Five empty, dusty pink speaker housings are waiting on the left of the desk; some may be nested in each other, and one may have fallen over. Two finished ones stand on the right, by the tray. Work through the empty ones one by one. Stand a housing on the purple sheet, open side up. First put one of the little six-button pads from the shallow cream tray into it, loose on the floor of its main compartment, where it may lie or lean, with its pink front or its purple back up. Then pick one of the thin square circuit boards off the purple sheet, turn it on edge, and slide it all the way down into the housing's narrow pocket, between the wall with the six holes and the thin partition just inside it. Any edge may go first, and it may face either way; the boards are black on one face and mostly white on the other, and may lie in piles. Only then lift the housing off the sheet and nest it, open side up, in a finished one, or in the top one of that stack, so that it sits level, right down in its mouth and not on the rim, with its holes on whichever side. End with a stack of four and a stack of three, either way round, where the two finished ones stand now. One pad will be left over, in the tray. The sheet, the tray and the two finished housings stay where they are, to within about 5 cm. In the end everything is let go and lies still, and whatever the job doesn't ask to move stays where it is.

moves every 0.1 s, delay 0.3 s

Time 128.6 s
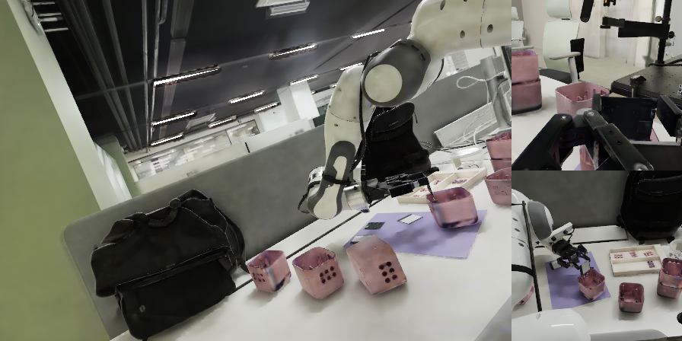C504 R610564433591499459459500409053e588491383

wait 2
R501504500
R501508501
R501511501
R501513502
R499512503
R497510504
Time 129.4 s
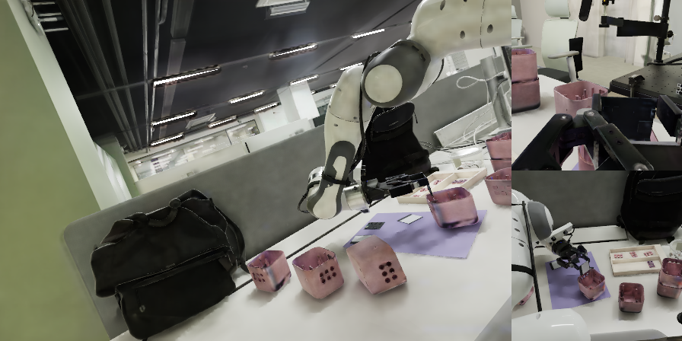C504 R610564433591500459459500409053e588491384

R495509505
R494508505
R495510504
R497513503
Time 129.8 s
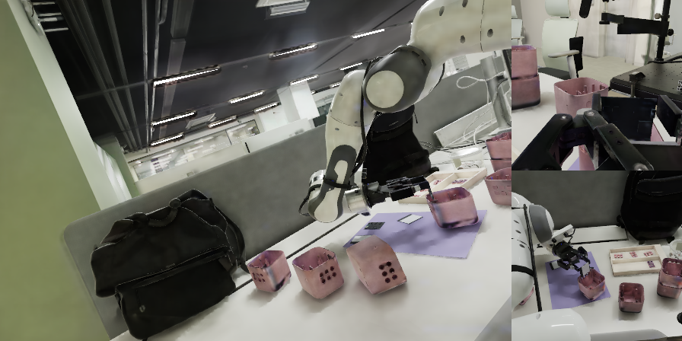C504 R610567433591500459459500409053e588494384

R499515501
R501516500
R501514500
R501511501
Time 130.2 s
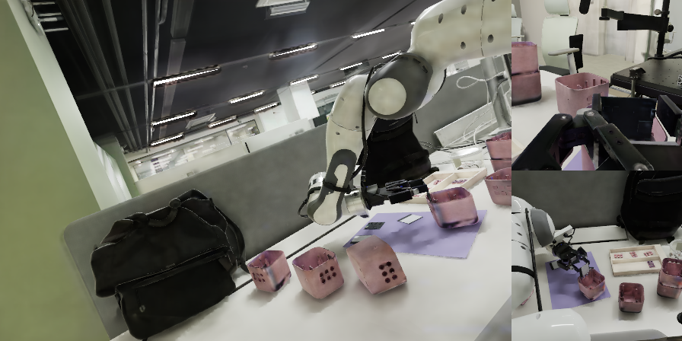C504 R609569434591500459459501409053e588497384

R501510501
R501510501
R501510500
R502510500
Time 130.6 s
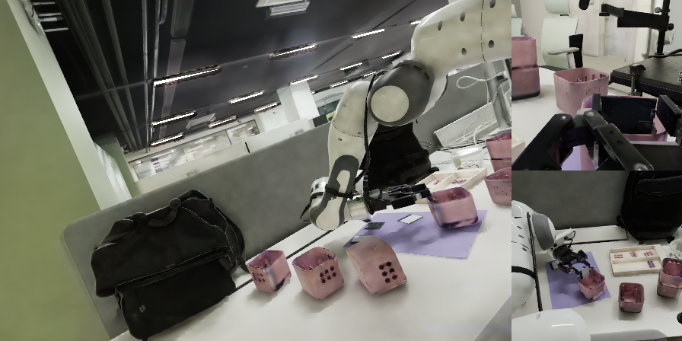C504 R609573434591499459459500409053e588500384

R501508501
R501507502
R501506502
R501505502
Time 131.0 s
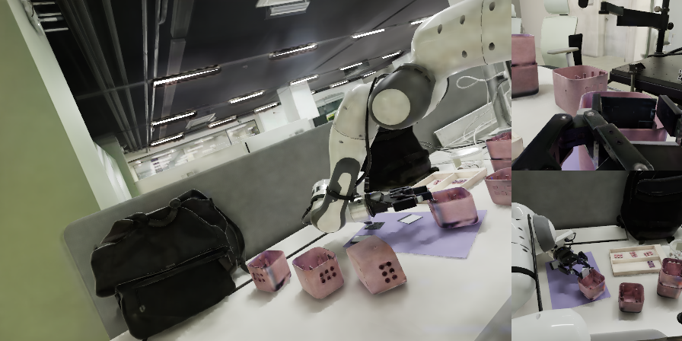C504 R610574433591499458458500409053e588502384

R501504502
R501504502
R501504502
R501504501
R500503501
hold
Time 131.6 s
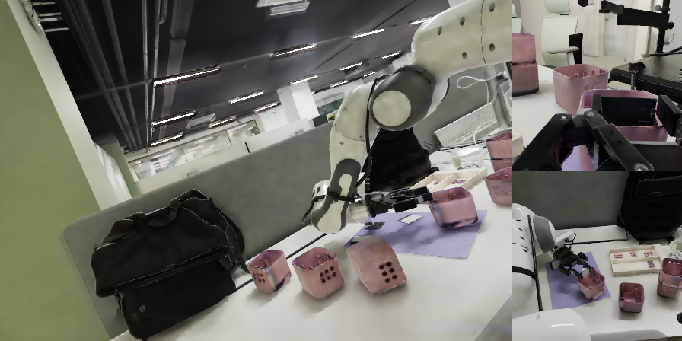C504 R610575433591499459459500409053e588502384

hold
hold
hold
hold
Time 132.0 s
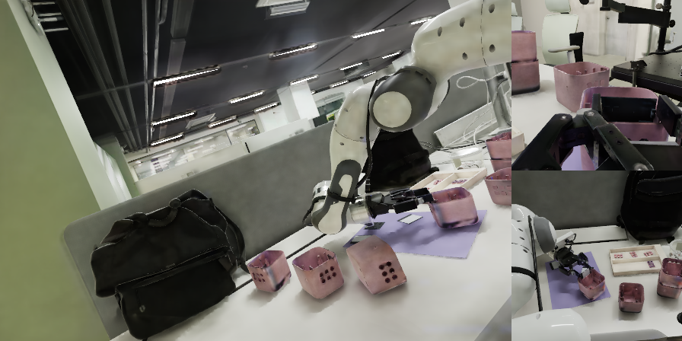C504 R610576434591500459459500409053e588503384

R501499499500500500514
R501499499500500500511
R500499499500500500511
R500499499500500500508
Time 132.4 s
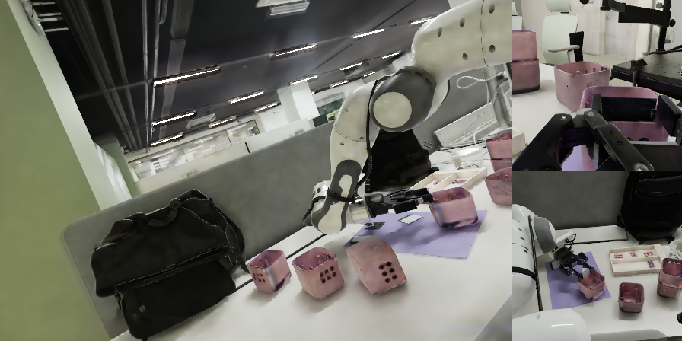C504 R610576434591500459459500409053e588503384

hold
hold
hold
hold
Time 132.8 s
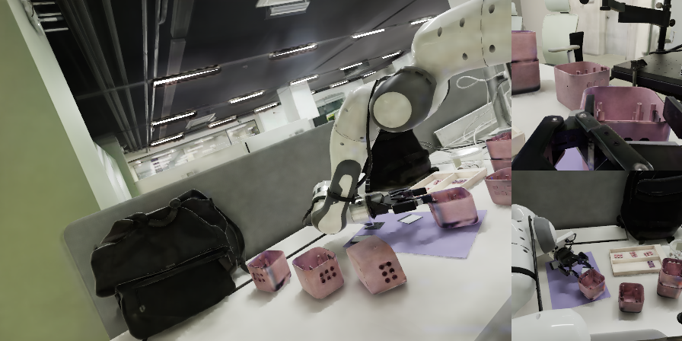C504 R610576434591500459459500409064e588503384

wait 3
R500490499
R500481499
R503473500502500507500
R505467501505500513500
R508473500508501520472
R510479498509501524472
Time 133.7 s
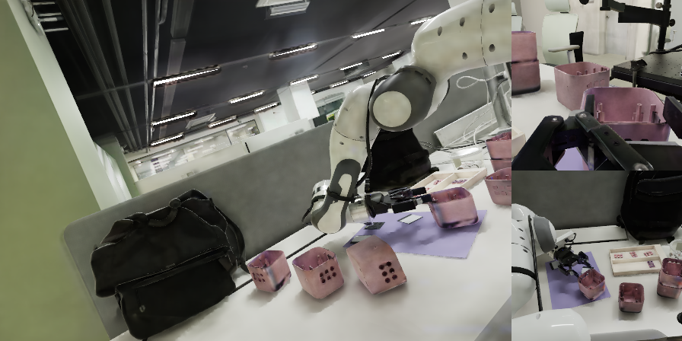C504 R610575434591500459459500409064e588501384

R513486495509501526472
R514491493509501525486
R514495491509500525500
R513497491510500525500
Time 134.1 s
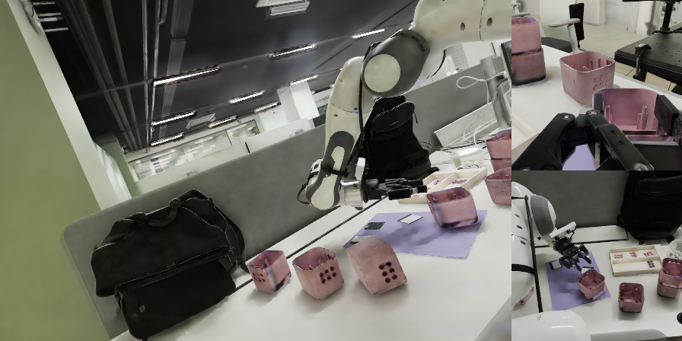C504 R610570438589521459458501409043e592484384

R512498492510499525500
R511497492510499525500
R511496493510499525500
R511496493510499525500
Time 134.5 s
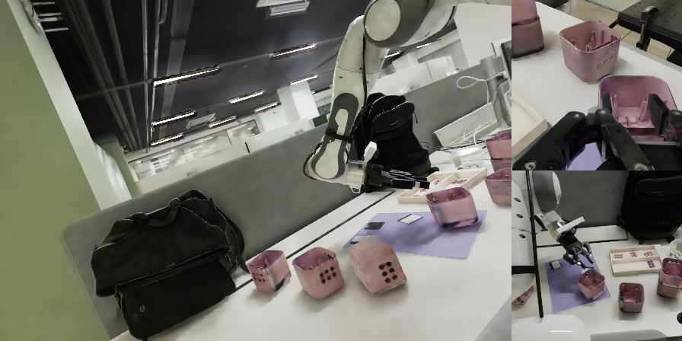C504 R613570439580547462457499410036e601463382

R510495494509499526500
R510495494509498526500
R510495495509497526500
R510495496509496526500
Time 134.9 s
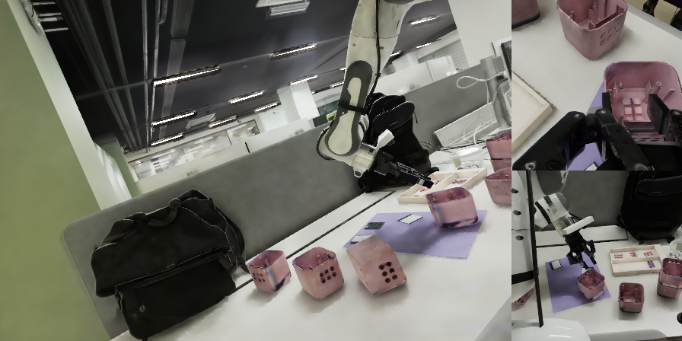C504 R615571439564570468455500410036e611448376

R509495496509496526500
R508494496510496525500
R508494497510496525500
R507494497510496525500
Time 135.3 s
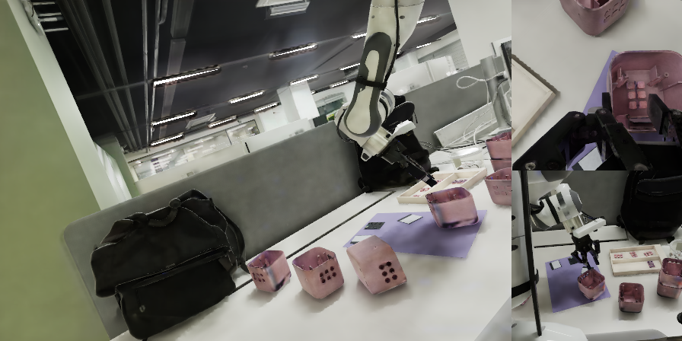C504 R618571440543587476454498411036e621437369

R507494498511495524500
R508494499511495523500
R506497498508495516500
R504500497505495510500
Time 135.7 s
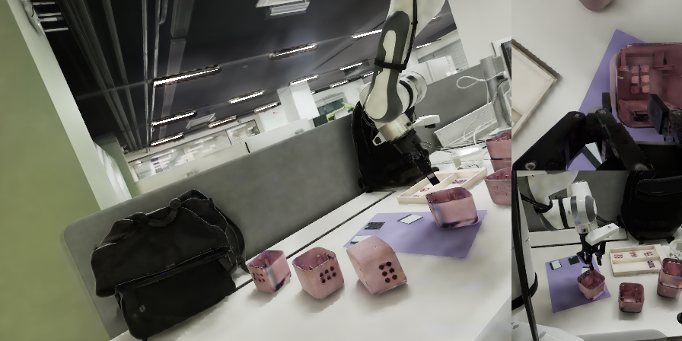C504 R620572441518597486454496411036e629431362

R499502497503495505500
R495504499503495504500
R495505500502494503500
R497504500502494503500
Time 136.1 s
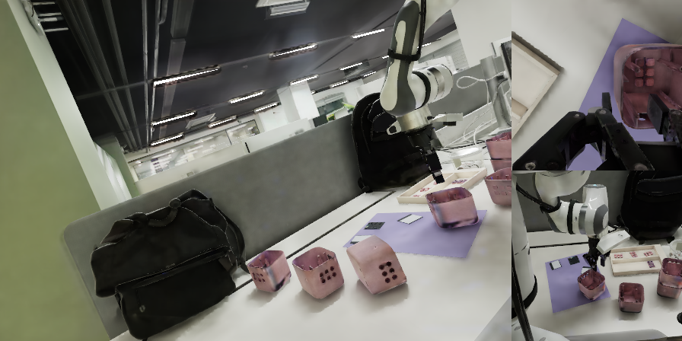C504 R623572441501600494454495411036e633428358

R499502501501495502500
R499501502501495501500
R499501502501495501500
R498500503501495501500
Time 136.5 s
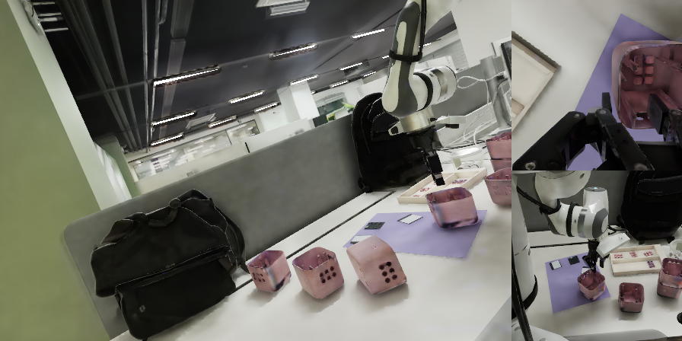C504 R622574440499600495455495411036e634428358

R498500502501495501500
R498501502500496501500
R499501501500497500500
hold
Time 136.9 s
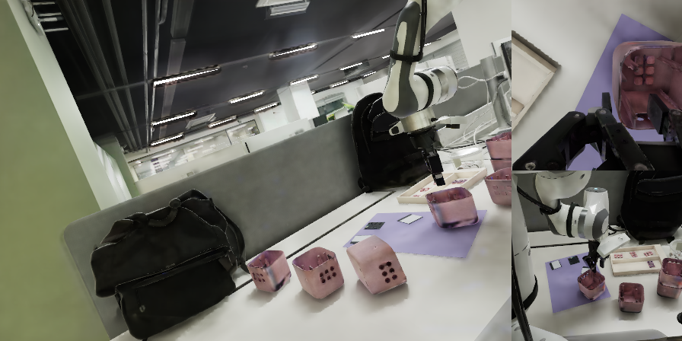C504 R622574440499600496456496410036e634428358

hold
hold
hold
R501505502
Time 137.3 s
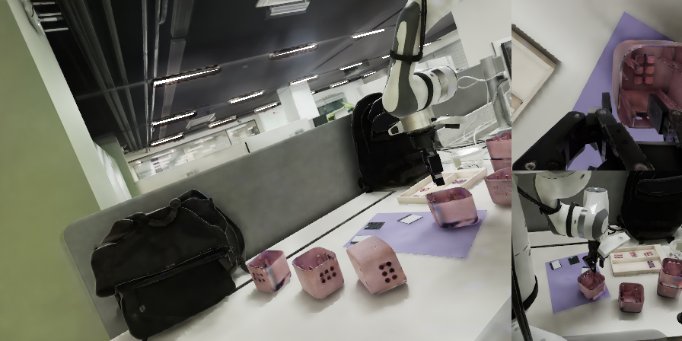C504 R622574440498600496458496409036e634428358

R502510504
R502516504500499500500
R503520505
R503522505
R502523505
R502521505
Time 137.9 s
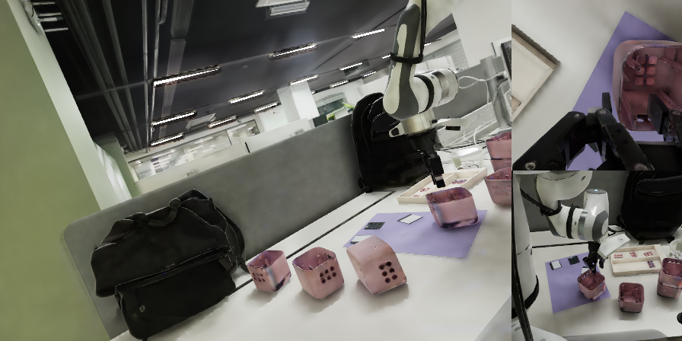C504 R622576440498600496459496409036e634429360

R502519506
R502513505
R503508505
R503503505500499499486
